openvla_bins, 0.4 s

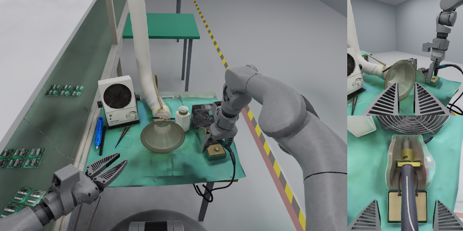R 180 139 995, -6 64 77, 97 -13 19, 104. L -175 145 750, 62 -41 67, 77 45 -44, 29. Camera 816, 3 -73 -68

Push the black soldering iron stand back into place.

128 131 132 128 129 127 161 128 128 128 128 128 128 65
